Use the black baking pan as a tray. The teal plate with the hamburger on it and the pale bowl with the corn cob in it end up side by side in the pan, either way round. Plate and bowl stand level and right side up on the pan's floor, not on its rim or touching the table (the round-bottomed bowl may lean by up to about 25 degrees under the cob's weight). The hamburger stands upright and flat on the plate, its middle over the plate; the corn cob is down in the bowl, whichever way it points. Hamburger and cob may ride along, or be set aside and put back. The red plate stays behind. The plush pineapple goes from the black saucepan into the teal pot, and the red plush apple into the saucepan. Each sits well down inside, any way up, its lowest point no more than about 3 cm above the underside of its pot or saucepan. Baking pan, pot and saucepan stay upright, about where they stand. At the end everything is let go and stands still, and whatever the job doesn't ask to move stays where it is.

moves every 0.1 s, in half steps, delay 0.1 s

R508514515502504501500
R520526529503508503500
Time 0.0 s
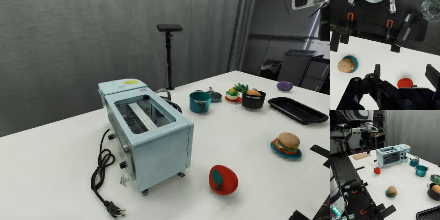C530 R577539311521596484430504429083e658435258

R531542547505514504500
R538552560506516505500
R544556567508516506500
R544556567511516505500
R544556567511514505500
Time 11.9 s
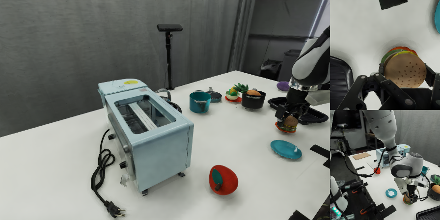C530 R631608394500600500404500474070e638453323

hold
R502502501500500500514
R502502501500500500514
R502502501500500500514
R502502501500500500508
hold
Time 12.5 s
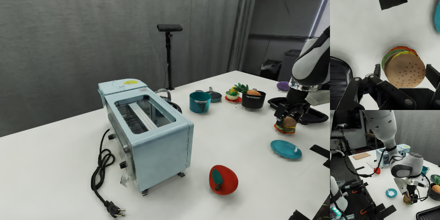C530 R631608394500600500404500474083e639453322

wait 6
R502472492
R503444484496500498500
R501420483497500503500
R499404484498500508500
R498412471499500522460
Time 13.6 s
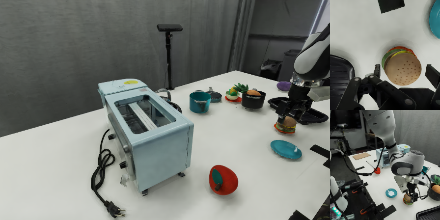C530 R631602393499600498404499474083e640450319

R497428454496502533460
R495448434491504542460
R496460423490504546460
R494476418491502549460
R494488418491502549460
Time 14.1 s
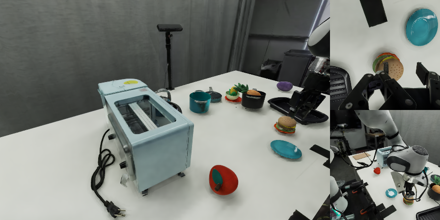C530 R629591384475597493406474477050e647443309

R493514429491502549468
R494534442490504546476
R494534464494502532485
R497544474494502528493
R494546480493502525500
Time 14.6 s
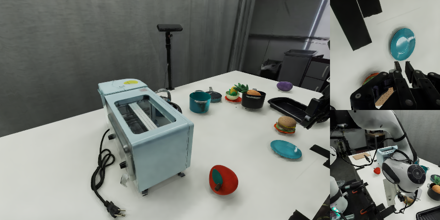C530 R629594371446584489419445481014e652444310

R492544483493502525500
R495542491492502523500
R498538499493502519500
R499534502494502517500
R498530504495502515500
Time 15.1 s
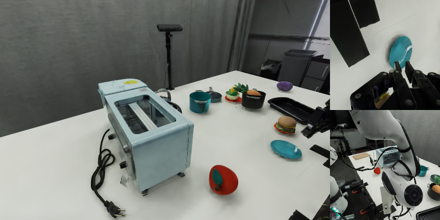C530 R628599367436575487427434484014e656447316

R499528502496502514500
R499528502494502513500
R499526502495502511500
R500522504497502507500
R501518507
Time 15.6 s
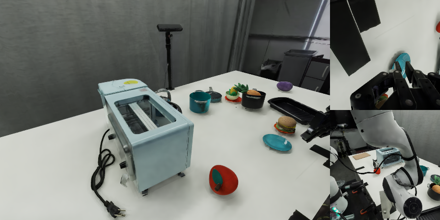C530 R627602365429569486433428485014e659451321

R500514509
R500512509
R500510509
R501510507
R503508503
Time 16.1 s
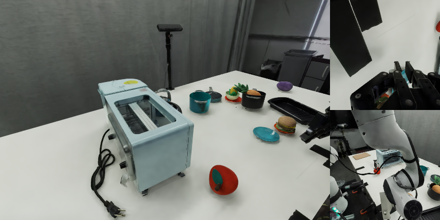C530 R627603366428568486433427485014e659452322

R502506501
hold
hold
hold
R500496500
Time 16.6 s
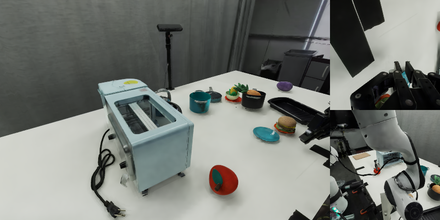C530 R627604366428568486433427486014e660453324

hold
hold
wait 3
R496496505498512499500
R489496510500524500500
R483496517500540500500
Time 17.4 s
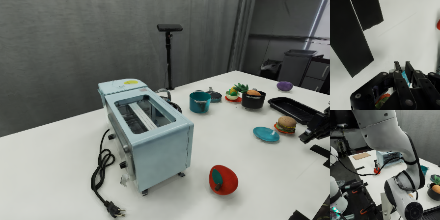C530 R626604368427567488433426490014e660453324

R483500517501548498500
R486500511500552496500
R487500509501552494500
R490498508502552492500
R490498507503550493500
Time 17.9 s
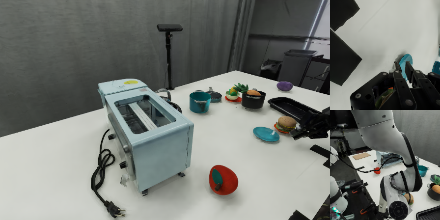C530 R622604373425566510435425512014e659452323

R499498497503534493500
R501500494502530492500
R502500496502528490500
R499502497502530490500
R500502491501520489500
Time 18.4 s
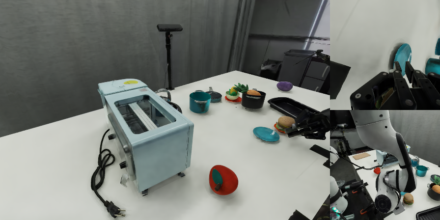C530 R619603377431565531441424529014e657450321

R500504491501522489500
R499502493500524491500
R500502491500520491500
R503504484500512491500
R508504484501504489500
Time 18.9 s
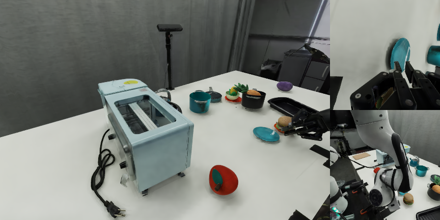C530 R617603379436565540447424538014e655450320

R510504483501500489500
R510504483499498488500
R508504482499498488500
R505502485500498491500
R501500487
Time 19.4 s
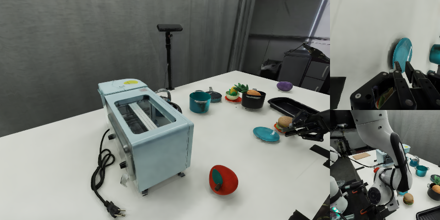C530 R618604377438568540444426538014e654449319

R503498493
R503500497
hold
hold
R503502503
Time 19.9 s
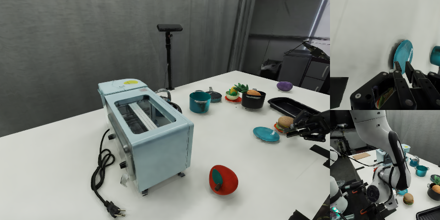C530 R618603376439569540443427538014e654449319

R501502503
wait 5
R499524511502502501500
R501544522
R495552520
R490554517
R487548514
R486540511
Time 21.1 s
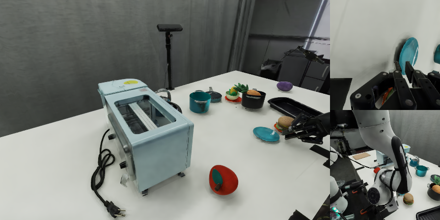C530 R618609378440569541442428538014e654452323

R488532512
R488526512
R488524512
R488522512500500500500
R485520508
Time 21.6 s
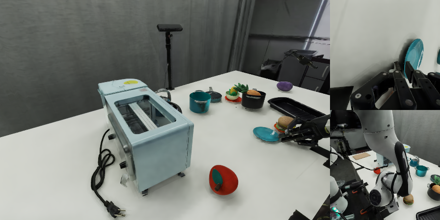C530 R617612379440569541443427538014e654455326

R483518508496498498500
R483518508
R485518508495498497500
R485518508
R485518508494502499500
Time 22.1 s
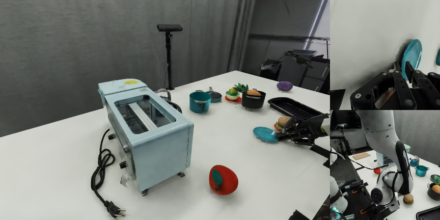C530 R615612380440569541442427536014e653455327

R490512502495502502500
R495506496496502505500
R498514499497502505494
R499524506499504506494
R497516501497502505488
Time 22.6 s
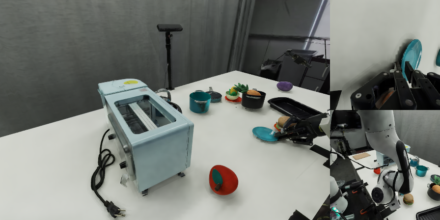C530 R614612381440569541442428536010e652455327

R497506497497502503493
R500500500500500500494
R500500500500500500495
R500500500500500500495
hold
R501482494497500501495
R500462487495498502495
R500446491
R499434493
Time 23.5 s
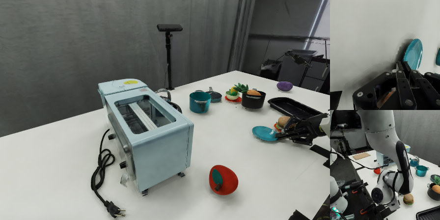C530 R615610381440569541442427537005e652454325

R498432495497500501496
R496434494
R494452489
R493470486
R494484484
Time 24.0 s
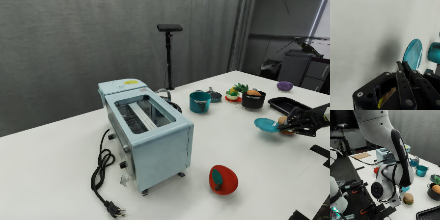C530 R615602383440568542443427537005e651449319

R494492484495498502496
R494496484495496502496
R495494487495496502496
R496494489
R498492495
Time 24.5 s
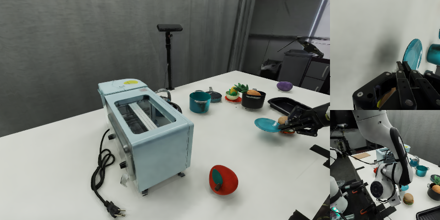C530 R614601381439568541443427537005e651448317

R501494498
R503498499
R504500500
R504502500
hold
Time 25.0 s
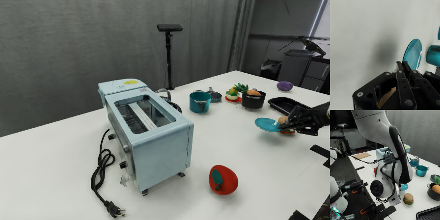C530 R614600380439568540443427538005e651447316

hold
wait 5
R499482502500504500496
R499462502500506500496
R499434502498510499496
R500410500499512497496
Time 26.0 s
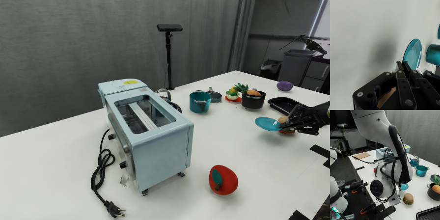C530 R614598381439568541444427539004e650445313

R503396499499514497496
R505390498499516497496
R514392502499516497496
R521398507499518497496
R533414520499518497496
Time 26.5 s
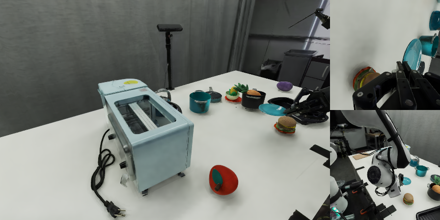C530 R616582383444569545446428544004e648439299

R544428529496518498496
R552450540496518498496
R562466551496518500496
R569482561497518501496
R572494569497516501496
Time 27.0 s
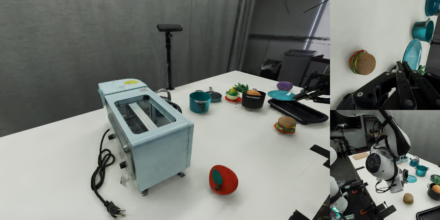C530 R625570389450571550450430550004e647436288

R572502573497516501496
R571510575496516500496
R571514579496516500496
R571516579496514500496
R570518581496514500496
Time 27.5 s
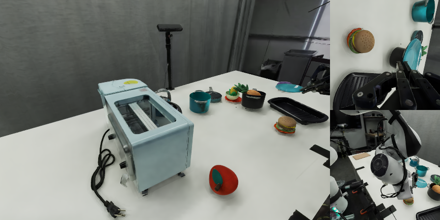C530 R639568401456571554455430555004e650437293

R572518582496516500496
R573524580496516498496
R571530579496516498496
R567546575496516500496
R564560572496516500496
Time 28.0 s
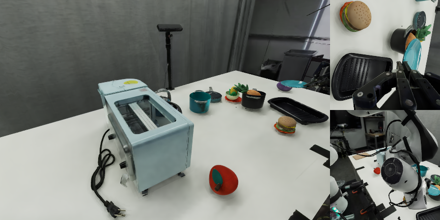C530 R651569411461572557459431559004e653440301

R557578566494516499496
R553590562496516498496
R547596559496516498496
R546598557499516497496
R550600558500516496496
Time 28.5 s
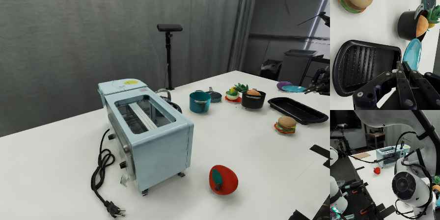C530 R660581420466574558465433565004e657447315

R553600562501516494496
R545582554501514494496
R540584552503512495496
R535584547503512495496
R530574540503510495496
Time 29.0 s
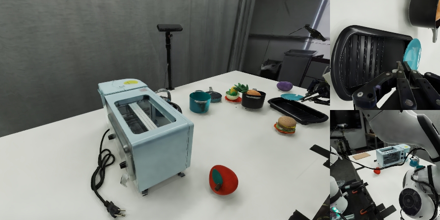C530 R667595426471574560469433568004e660456327

R520574533502506496496
R512570527
R504564524505502498496
R501550521
R502542519
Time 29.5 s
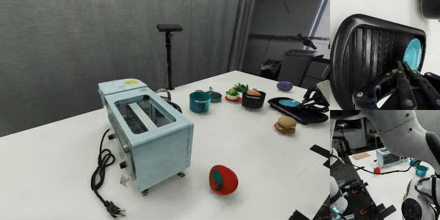C530 R668605429472574561471433568004e662463333

R505538518
R505534518
R504532515
R502522510501500498496
R500514504
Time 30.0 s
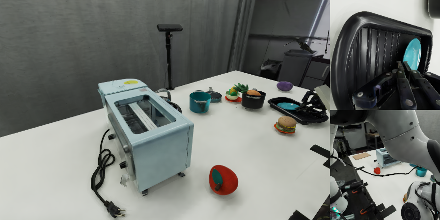C530 R668608429472574561471433568004e662465335

R500508500499498497496
R500506500
R500506500
R500506500
R500506500
R500506500
R500506500
R500506500
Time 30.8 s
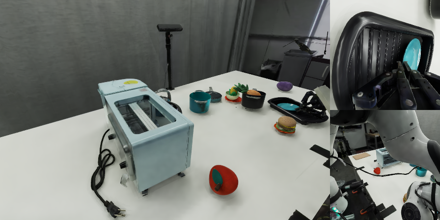C530 R668609429472574561469433568004e661466336

R500506500
R502506501
R502506501
R502504501
hold
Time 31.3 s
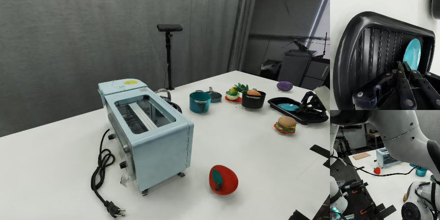C530 R669609428473575560469434568004e661466336

hold
hold
hold
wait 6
R500502500500502500514
R500502500500500500512
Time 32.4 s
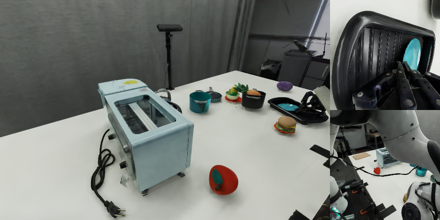C530 R668609429472575561469433568005e661466336

R500502500500500500511
hold
hold
R500496500
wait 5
R503480484
R504464469501498503500
R506440463499500502500
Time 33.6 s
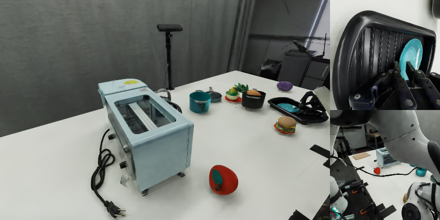C530 R669609428472575561470433568016e660465335

R503420460496500498500
R482414481490506498540
R462418500486512498540
R436432514479514497540
R418446519476516495540
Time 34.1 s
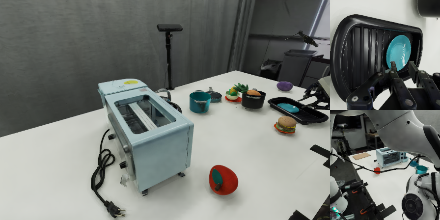C530 R667597429475577559473436572035e658459330

R414456524472518494539
R424462526474520495531
R448472522480518495522
R455472521483518494514
R472478513486514496506
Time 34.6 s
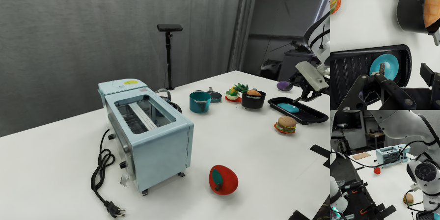C530 R653591434481585548479448583071e650457328

R468474516485514495500
R474478508488512497500
R457472513484514497500
R441466517478516499500
R431460525475520497500
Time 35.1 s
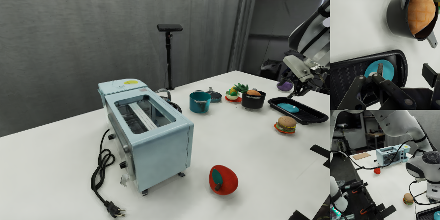C530 R646587438488591540485458590074e640457327

R423456533475522497500
R422458534473522496500
R429464540473522496500
R434470542472522494500
R436474548473522492500
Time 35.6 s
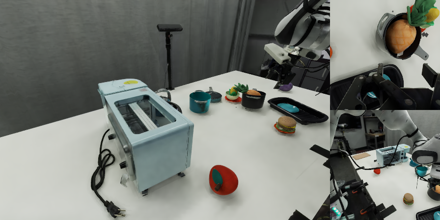C530 R630577443491596526497473596074e629458325

R435474549471522491500
R437476550474520490500
R456486542480516491500
R463488538482514492500
R467492533482512492500
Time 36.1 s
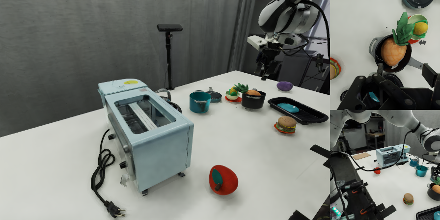C530 R618571449495599513509488599074e623465329

R468490531484510492500
R472490531486510491500
R478492527488508492500
R485496524490506493500
R488498521492506494500
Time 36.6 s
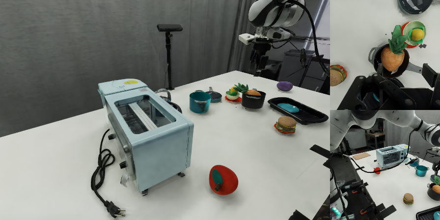C530 R612568453498600505514495599074e621471333

R490498517492504494500
R491496515491504496500
R489496515491504496500
R491496514493504497500
R494500513495502496500
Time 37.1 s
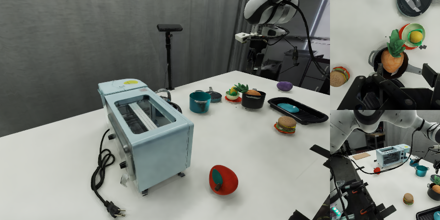C530 R610567455499600501517499599074e621475336

R496502509
R497504505
R501504503
hold
hold
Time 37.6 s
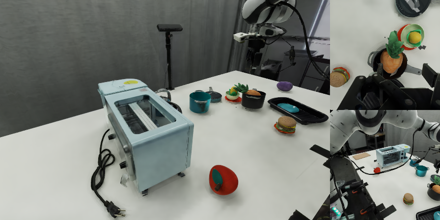C530 R609567456500600500517500598074e621478337

hold
hold
hold
hold
hold
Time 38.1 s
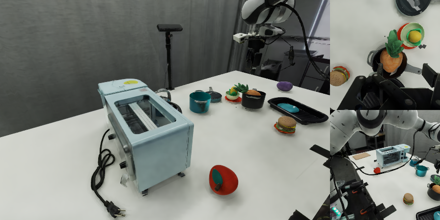C530 R610567456501600500517500598074e621479338

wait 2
R492524498501490503500
R485548500503480503500
R480572500504468502500
R480588500506462501500
R487594499504470500500
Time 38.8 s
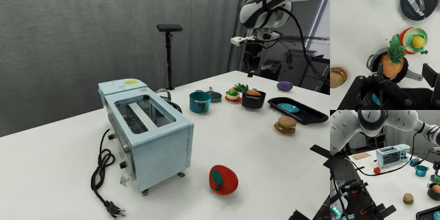C530 R607573456500600499509501600074e621481339

R494594499504478502500
R499582506504486502500
R503570512505490503500
R506540505504494502500
R506512496500494500500
